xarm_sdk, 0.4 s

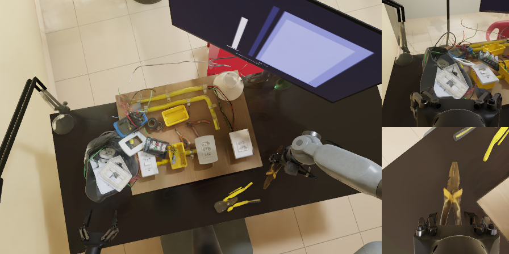R 289 -398 11, -21 3 -98, 61 78 -11, 58. L 306 329 174, 80 -23 -56, -28 -96 0, 89. Camera 414 -28 1111, 13 -4 -99, -25 -97 0
right.set_servo_cartesian([288.6, -397.6, 10.9, -173.8, -10.3, 141.0])
right.set_gripper_position(550)
left.set_servo_cartesian([306.3, 329.0, 174.1, -179.5, -56.2, -16.7])
left.set_gripper_position(850)

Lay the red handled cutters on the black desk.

right.set_servo_cartesian([313.9, -369.6, 82.5, -174.8, -9.9, 129.8])
right.set_gripper_position(485)
